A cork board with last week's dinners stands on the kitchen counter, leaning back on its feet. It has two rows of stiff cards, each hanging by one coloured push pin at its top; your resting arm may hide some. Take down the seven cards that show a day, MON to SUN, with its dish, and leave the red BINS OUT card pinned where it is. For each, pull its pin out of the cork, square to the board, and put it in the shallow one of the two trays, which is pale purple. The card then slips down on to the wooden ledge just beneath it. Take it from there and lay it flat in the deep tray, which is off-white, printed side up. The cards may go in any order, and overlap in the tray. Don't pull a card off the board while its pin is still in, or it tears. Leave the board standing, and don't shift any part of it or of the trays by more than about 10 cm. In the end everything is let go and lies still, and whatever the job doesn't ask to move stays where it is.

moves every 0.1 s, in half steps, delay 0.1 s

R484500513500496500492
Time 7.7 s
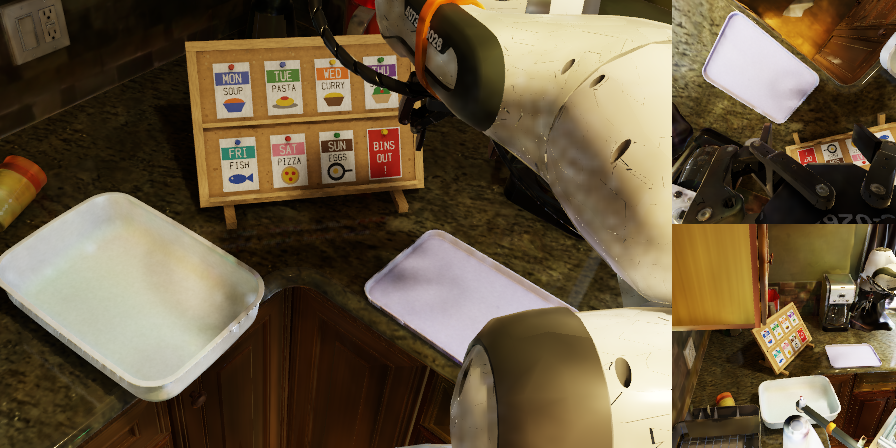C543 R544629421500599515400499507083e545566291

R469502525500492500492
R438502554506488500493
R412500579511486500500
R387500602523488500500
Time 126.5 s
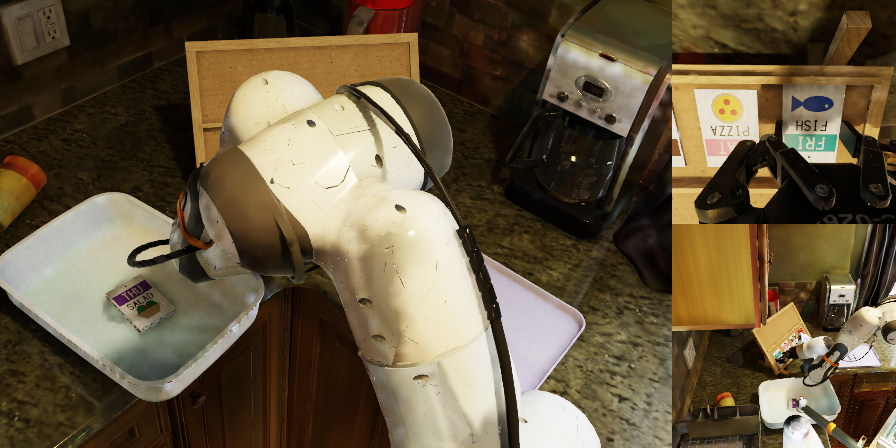C543 R470691487482560578403500477061e504590362

R500500500500500500460
R500500500500500500460
R501488487
R503476475
R500452443494494500490
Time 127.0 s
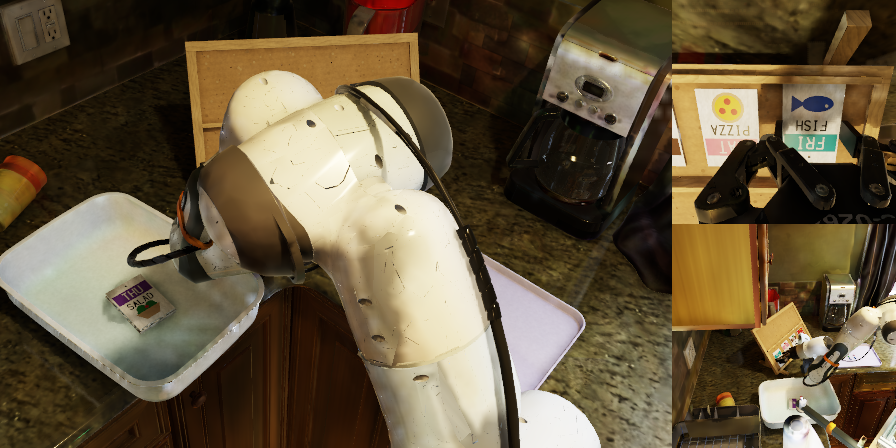C543 R470691487482560578403500477061e504589361

R497434415490486499490
R490426394476472493490
R484428380462462490490
R479432374453454484490
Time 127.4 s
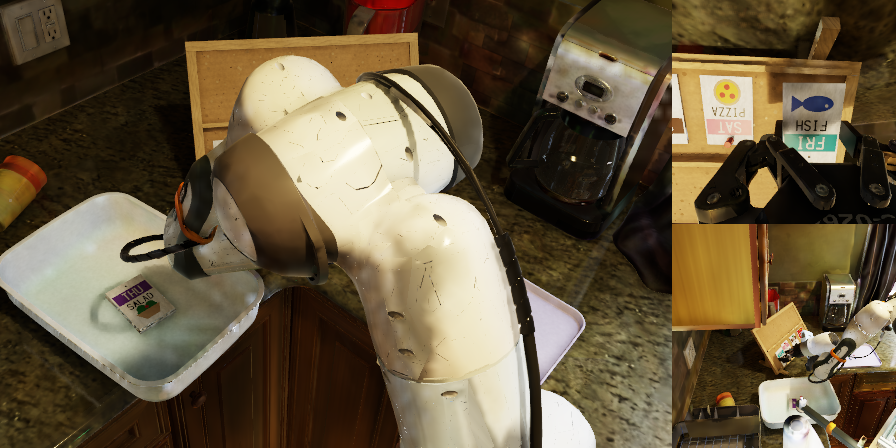C543 R468684480479562576404501473061e508582356

R476432371452452480490
R469440370452452475490
R462450371453454470490
R449468370453460468490
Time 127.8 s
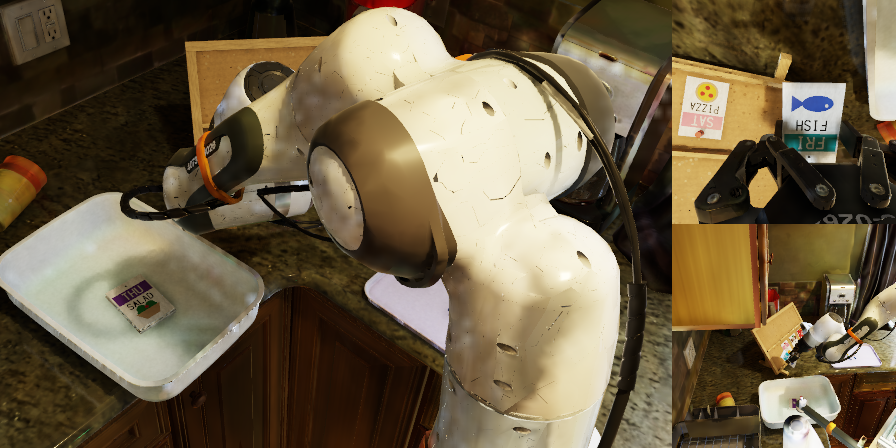C543 R462675460470582549414499449061e527569343

R442480377455466463490
R432502384455474458490
R426520393455480455490
R425556408456490453490
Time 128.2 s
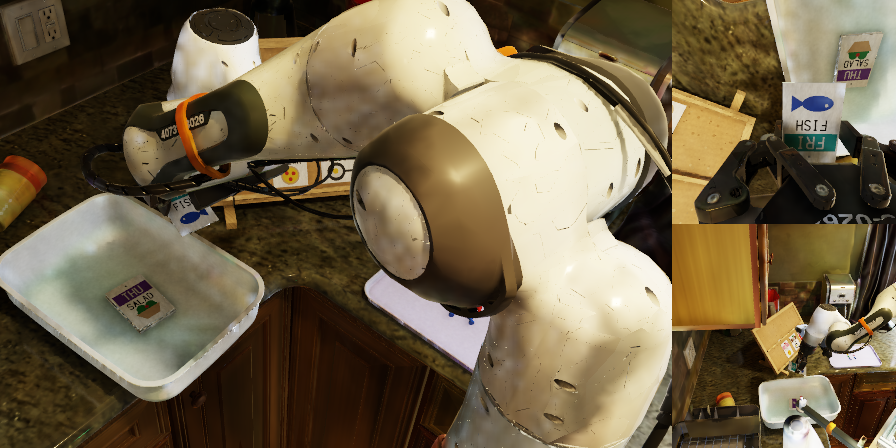C543 R453672436479596520426497433061e531566336

R425586425459498453490
R436618456473502462490
R446638480486502472490
R465636501496502482490
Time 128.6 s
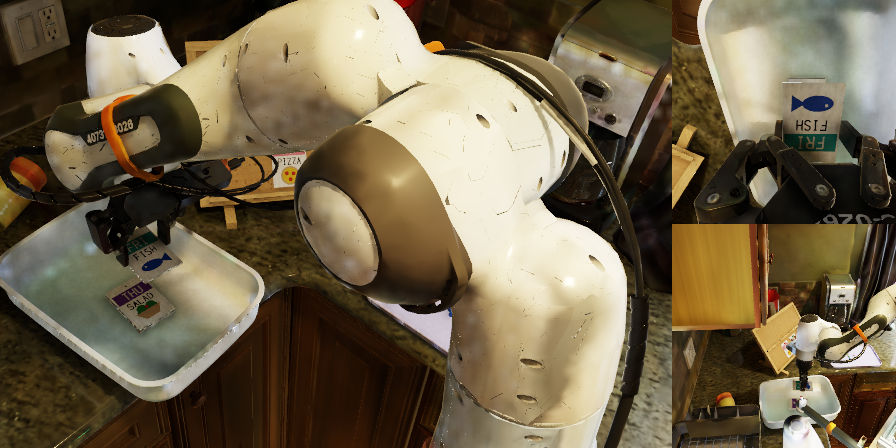C543 R443682419496600498430496428061e521570340

R479622513500504489490
R487592524504504493490
R490568527504506496490
R490540527506506497490
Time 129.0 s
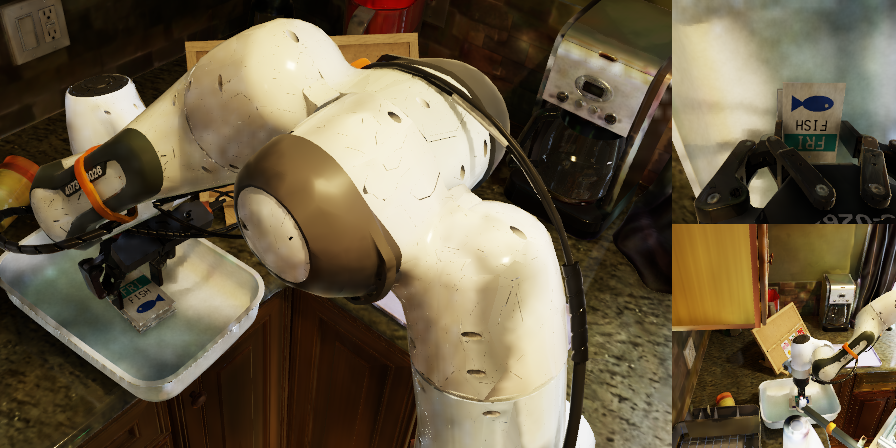C543 R440700417502600495432498427061e512575346

R490520524504506499490
R490508524504506499490
R490504524504506499490
R492504523504506499490
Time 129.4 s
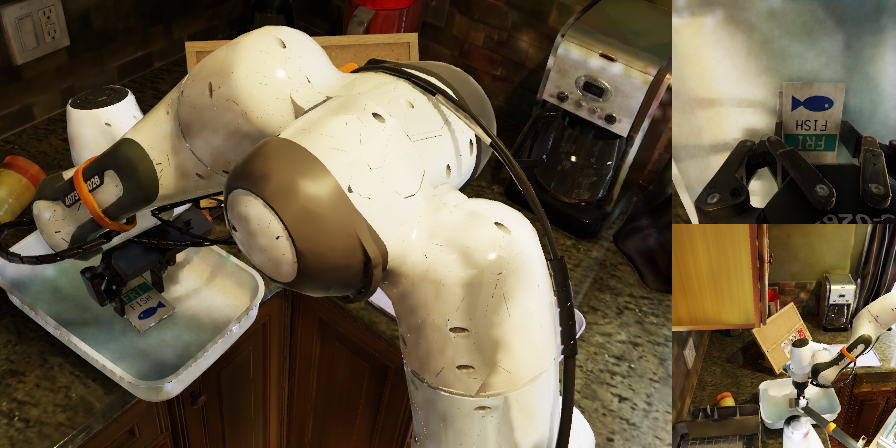C543 R440703417502600495432498427061e510576347

R493506521504506499490
R494508520504506499490
R497508517
R499508513
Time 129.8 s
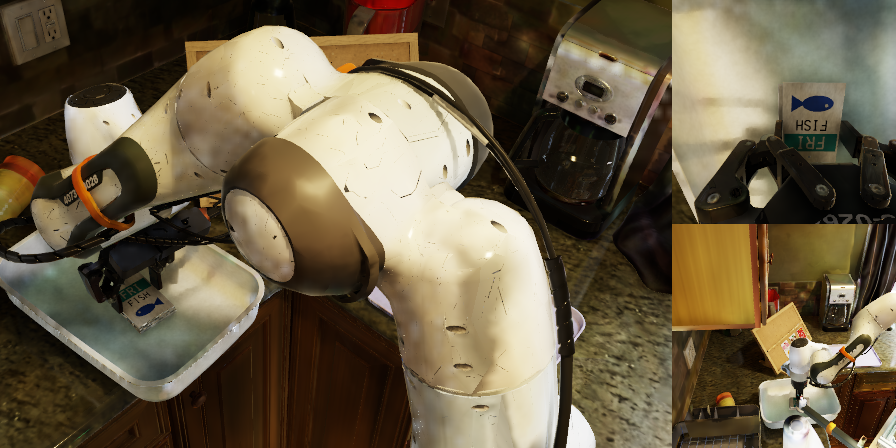C543 R439703419502600497430499428061e510577347

R500504506
hold
hold
R501496499
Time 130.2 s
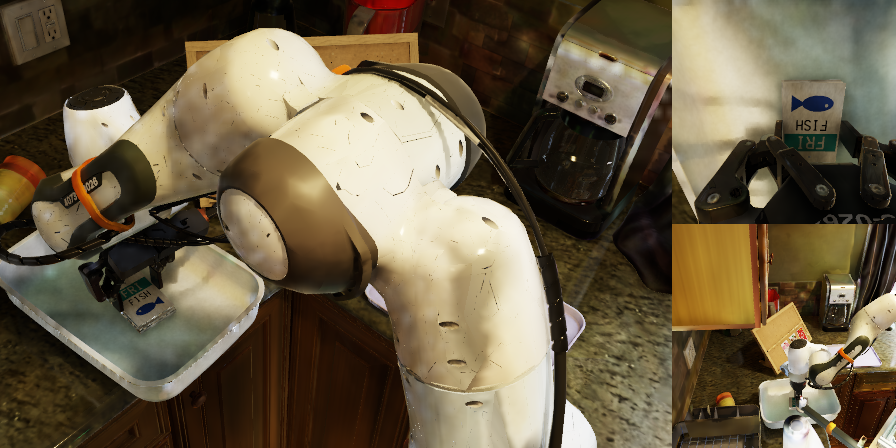C543 R439704420502600497429500429061e509578349

R501496499
R503498497
R503498497
R503498497
R503498497
R503498497
R503498497
R503498497
R503498497
R503498497
R503498497
R503498497
R503496497500500500514
R503496497500500500514
R506468500499500499514
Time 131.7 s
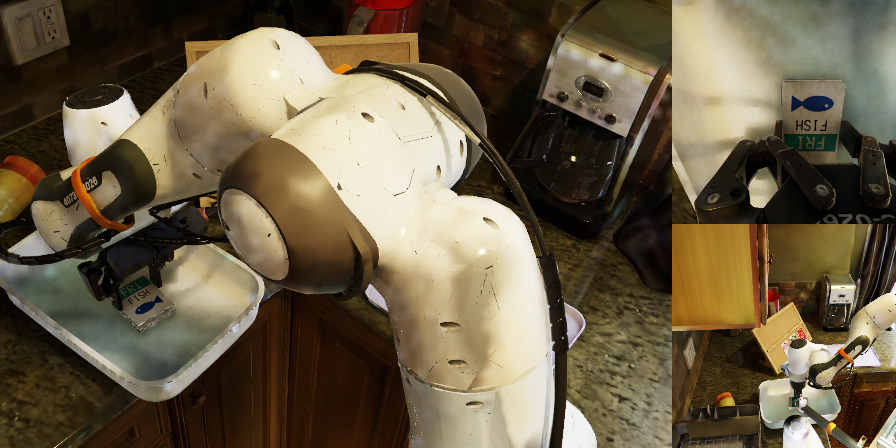C543 R438704420502600498430500429061e509578348

R507440501499500499509
R524398516499506499500
R538366533499510499500
R564358561507514507500
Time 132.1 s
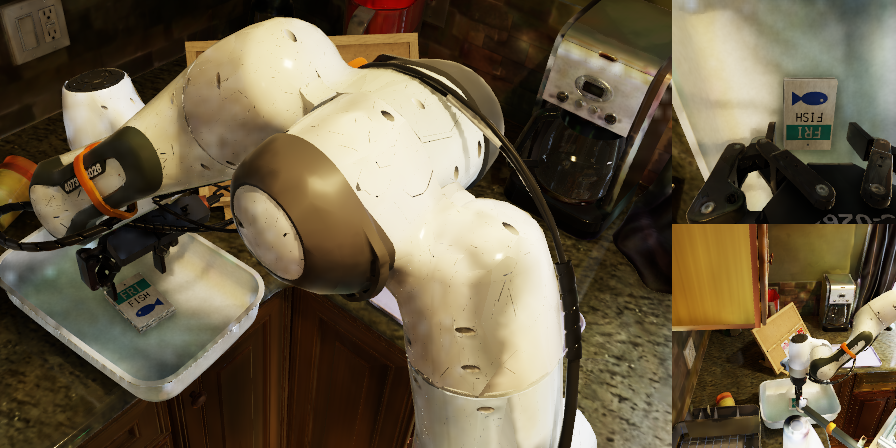C543 R440696421502600498429500430075e513575346

R581364581517518514500
R598390595528518525461
R606418598538518533461
R610446599545518537463
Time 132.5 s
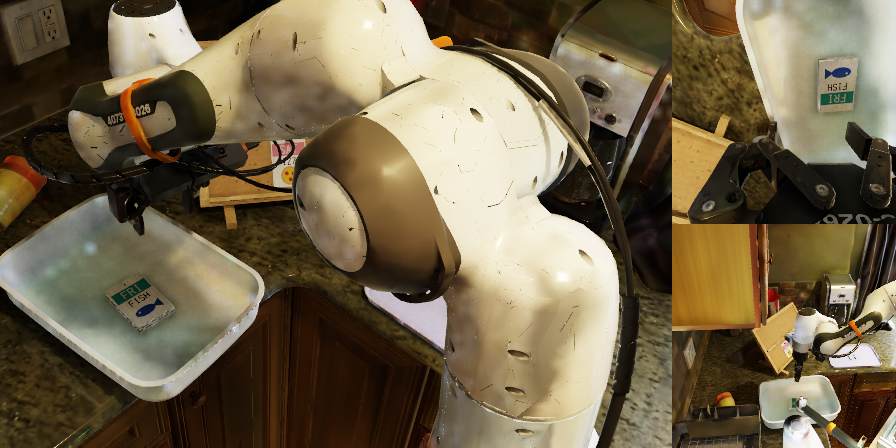C543 R451675435493599509422500437067e524569341

R612464598550518535474
R609480598551522534483
R605490599552524532493
R599500602552528530500
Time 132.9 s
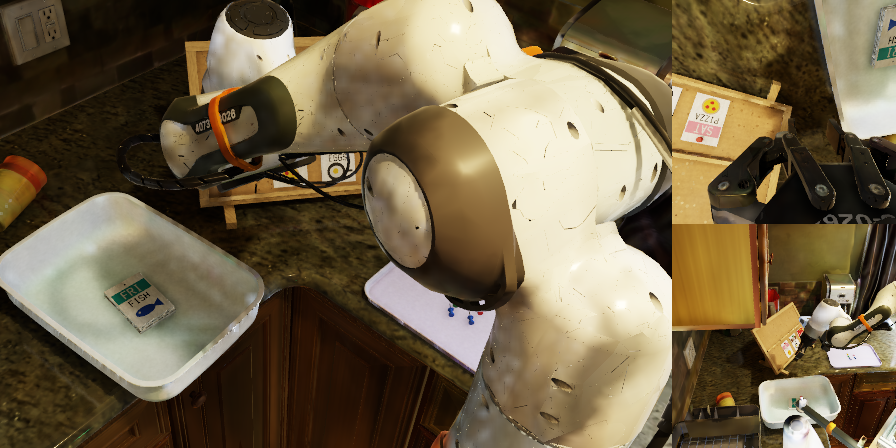C543 R467667453477590537415500447036e534566336

R595508606552530527500
R589520614551534523500
R584534626551538520500
R572554634541534513500
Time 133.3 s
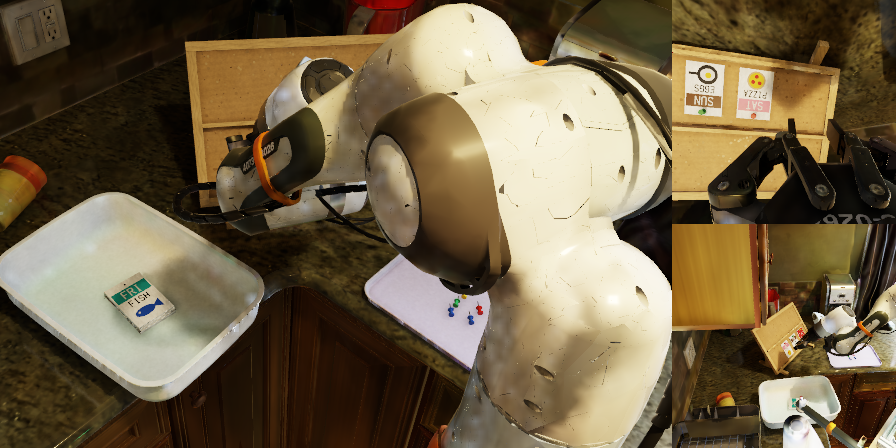C543 R482666468472571564408499461036e534567340

R561568640533530507500
R540572636520522503500
R518566632513516501500
R501554612507510501500
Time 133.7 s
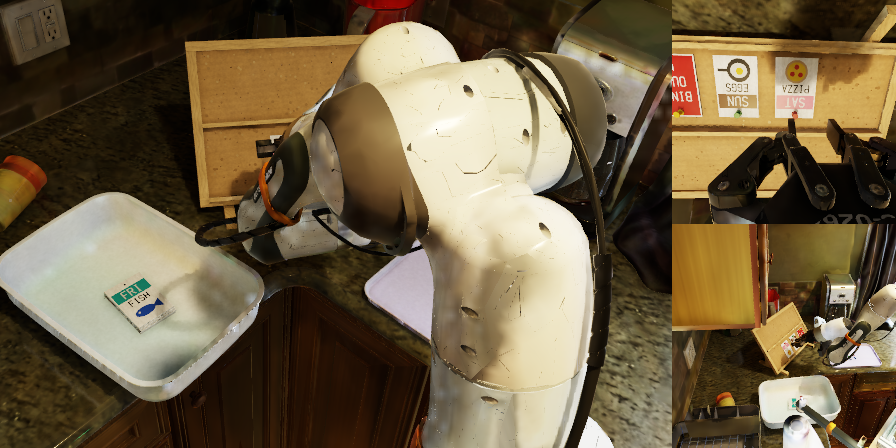C543 R492673480478560577404499473036e527573353

R489542593506504500500
R487528566
R490518550
R493510535
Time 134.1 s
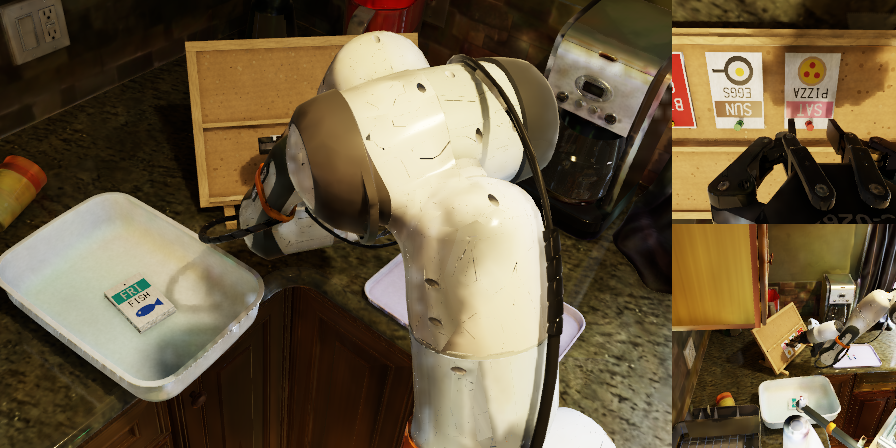C543 R492680491481559579403500477036e522581362

R494508528
R497508525
R497508523
R499510521
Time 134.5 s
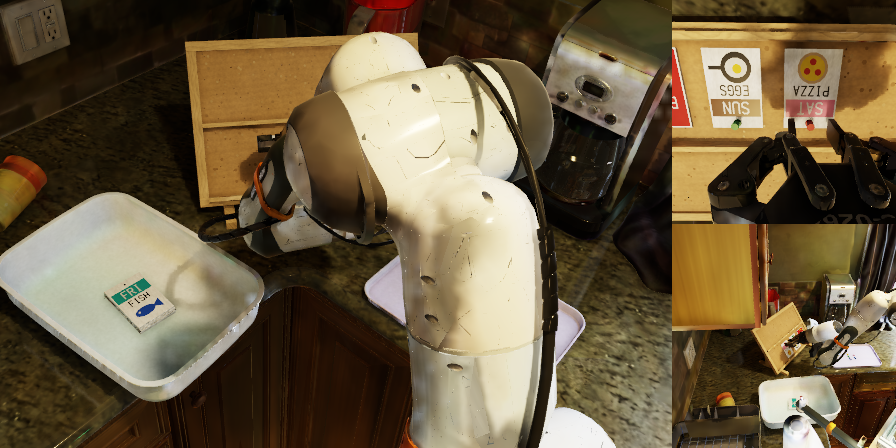C543 R492680493481558579403500477036e522582364

R499508516
R499506510
R499500504
hold
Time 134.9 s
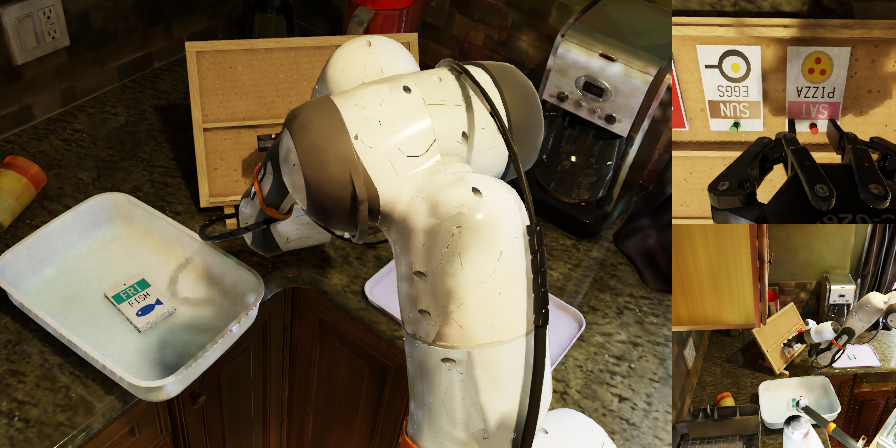C543 R491681495481558580403500477036e521584366

R500496497
R501496496
R501498496
R501498496
R501498496
R501498496
R501498496
R501498496
R501498496
R501498496
R501498496
R501498496
R501500496
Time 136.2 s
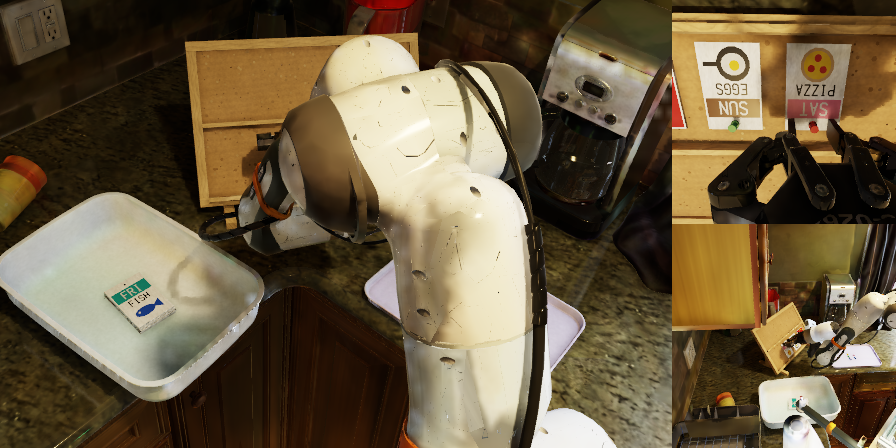C543 R491681496481557580403500477036e521584366

R503502494
R503502494
R501502496
hold
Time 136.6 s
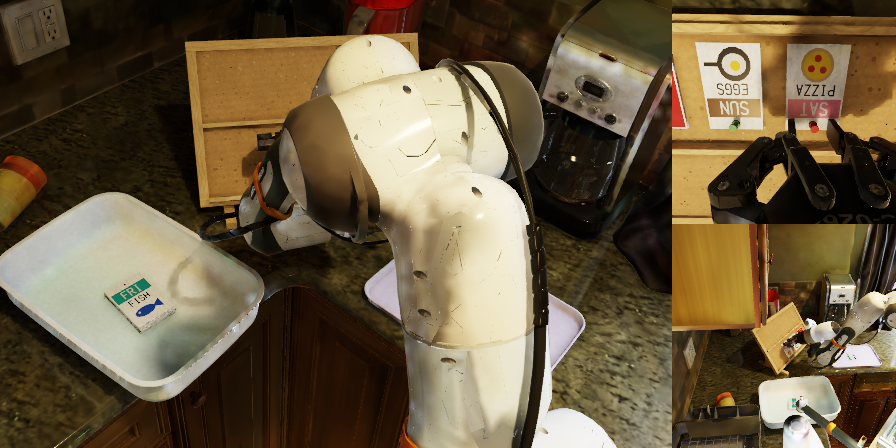C543 R491681496481557580403500477036e521584366

hold
hold
hold
R497502500500500500480
R497502500500500500480
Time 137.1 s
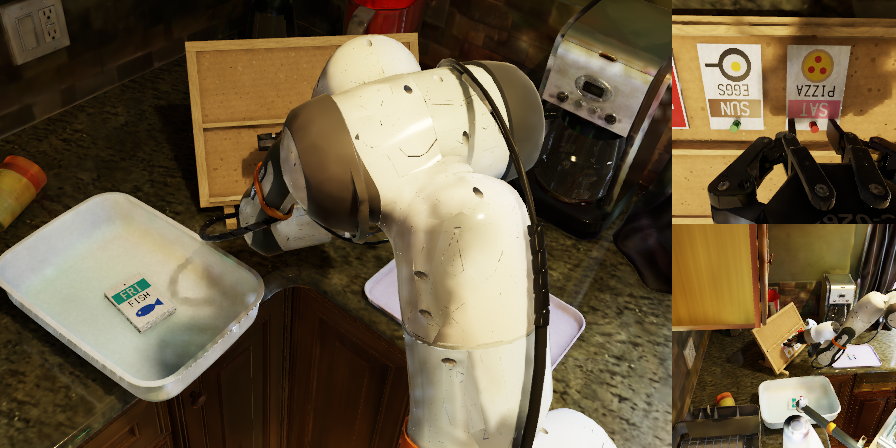C543 R491681495481557580403500477035e521583366

R499502501500500500466
R499502501500502500476
R500502500500502500486
R504500501500502500492
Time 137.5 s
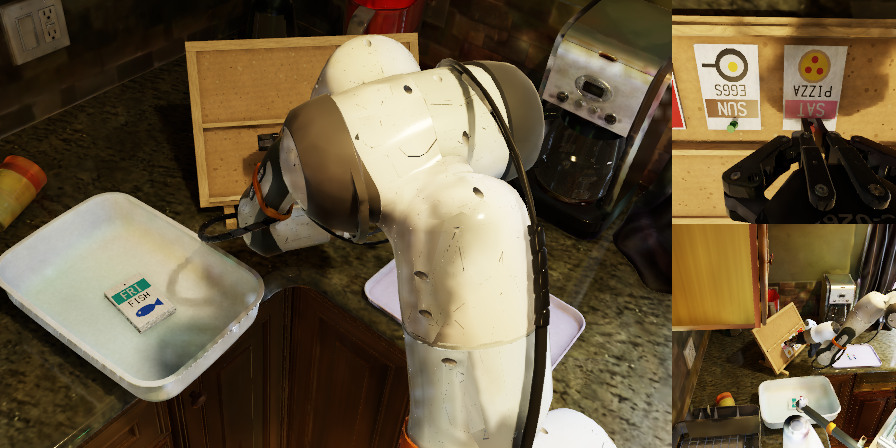C543 R491681495481558580403500477008e521583366

R503498497500504497492
R500498494501508496492
R501496493501508496492
R501496490501504496492
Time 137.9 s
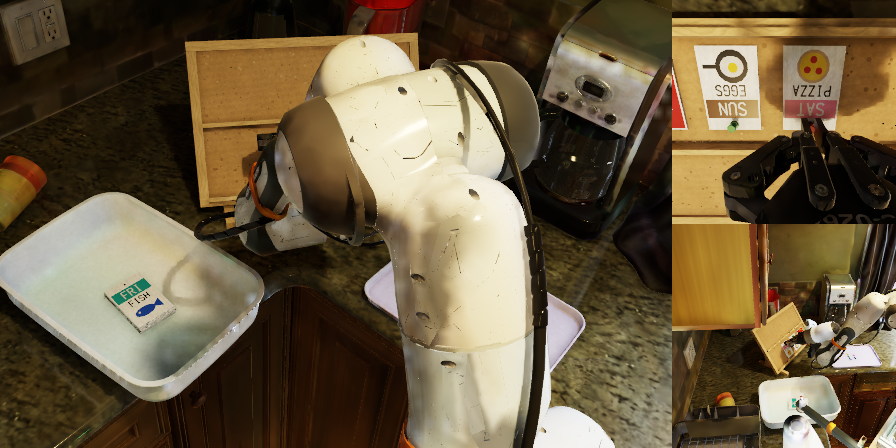C543 R491681495483557580402500479008e520583365

R503496492
R503496489
R504494487
R504494484
R504492482
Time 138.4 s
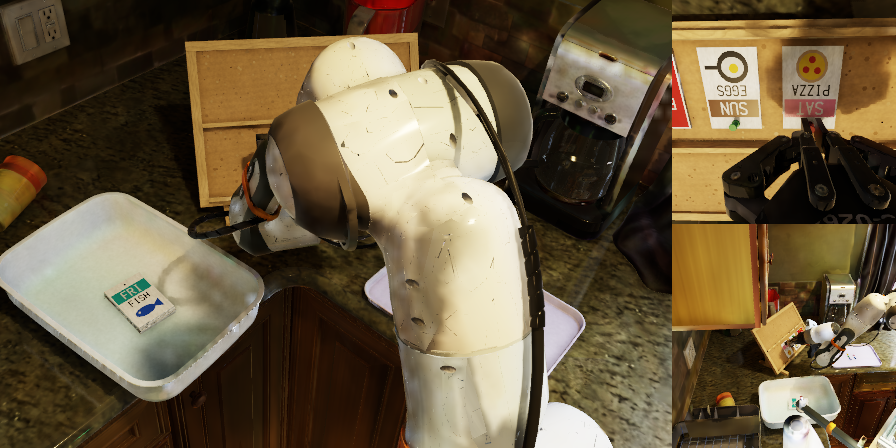C543 R491680494484557580402500480008e518583364

R504492482
R504494484
R503494489
R504494493
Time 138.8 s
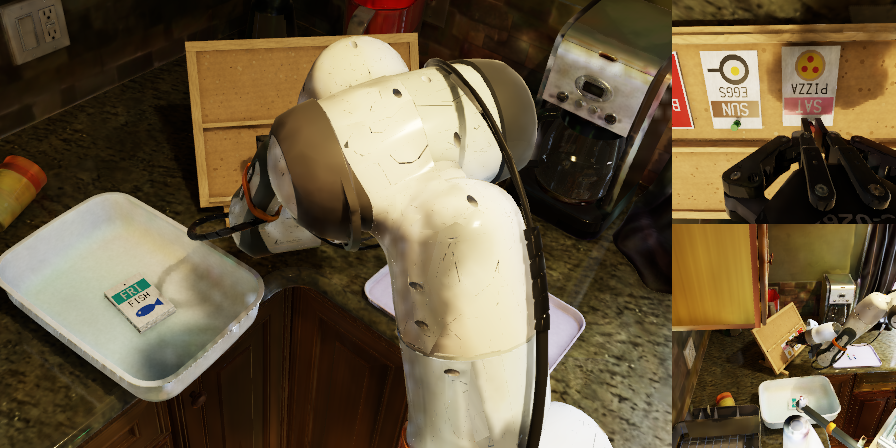C543 R491680492484558580402500480008e518582362

R504494496
R501494499
R501494499
hold
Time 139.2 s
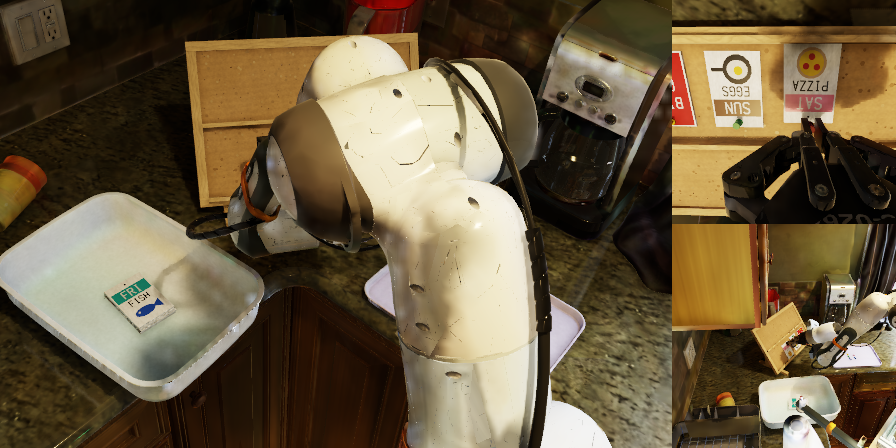C543 R491679491484558580402501480008e518581362

hold
hold
hold
hold
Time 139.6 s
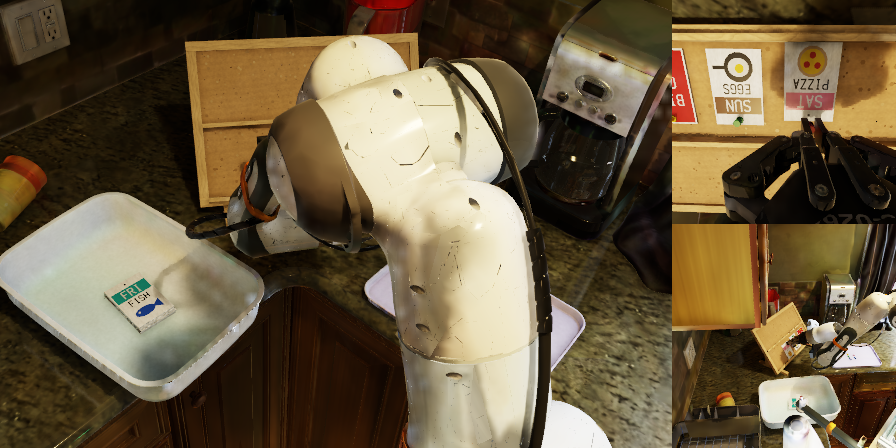C543 R492679491484557580402502480008e518581361

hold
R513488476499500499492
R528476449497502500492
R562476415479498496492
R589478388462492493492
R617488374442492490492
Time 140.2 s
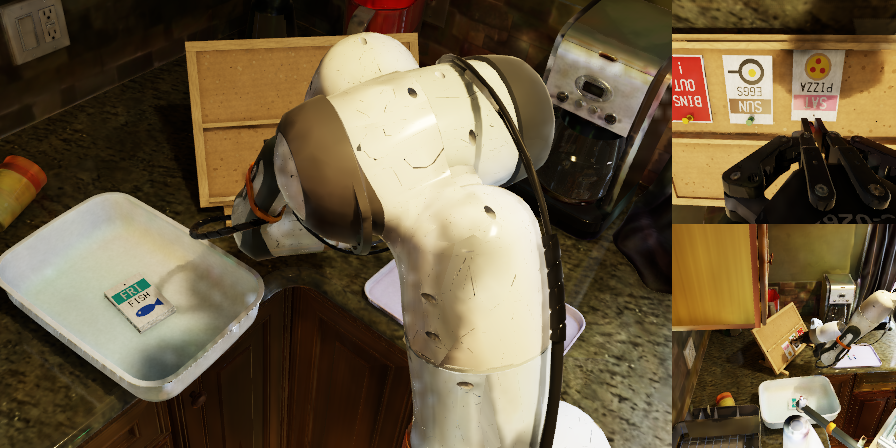C543 R496678486486561578402503480007e522577357

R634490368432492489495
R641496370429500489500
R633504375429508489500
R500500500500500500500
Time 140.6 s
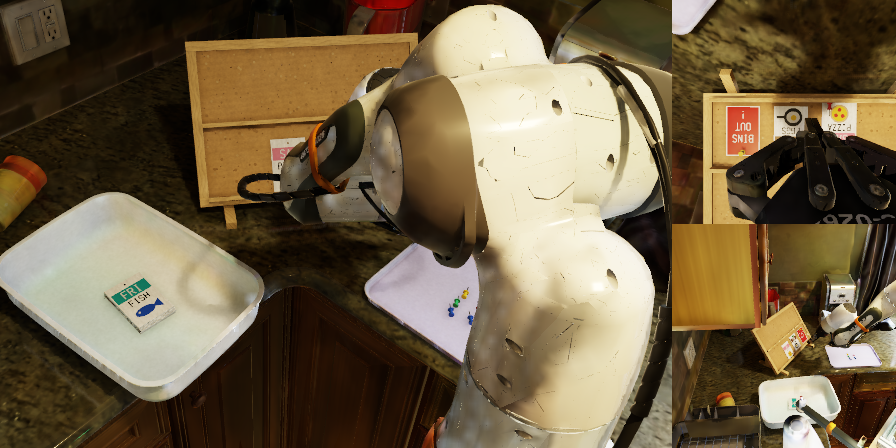C543 R514679471489581557402501479000e537567343

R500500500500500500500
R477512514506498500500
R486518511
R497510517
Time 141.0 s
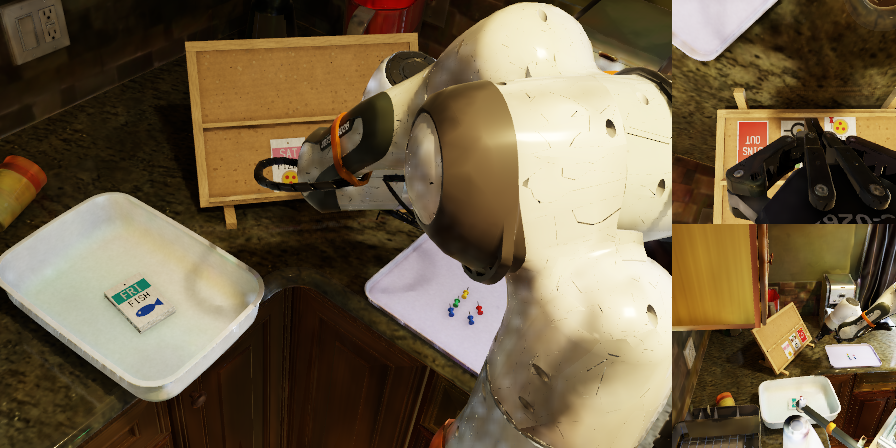C543 R519678464489587548402499479000e542565337

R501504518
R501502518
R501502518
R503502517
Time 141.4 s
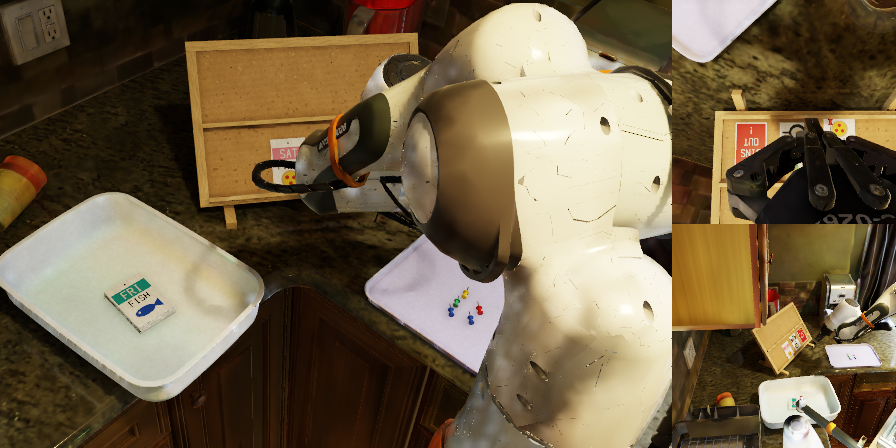C543 R518679464489587548402500478000e541565338

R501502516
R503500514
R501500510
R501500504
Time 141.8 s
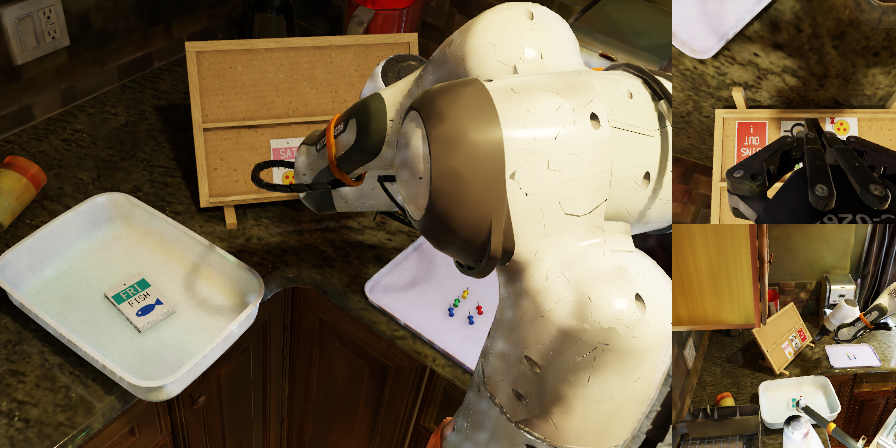C543 R518679466490587549402500479000e541566339

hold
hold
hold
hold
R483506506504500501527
